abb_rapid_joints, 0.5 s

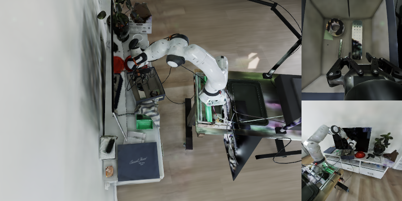R joints -8 53 -13 -94 40 126 20, 584 -141 275, -9 40 -91, 92 38 8, 63. Camera 410 802 1783, 3 -46 -89, -100 -8 1
MoveAbsJ [-8.0,53.3,-13.4,-93.6,39.9,126.1,19.6], vmax, fine, tool0;
g_MoveTo 62.6;

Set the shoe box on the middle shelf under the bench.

MoveAbsJ [-6.0,33.8,-18.2,-116.6,36.8,127.0,14.7], vmax, fine, tool0;
g_MoveTo 40.0;
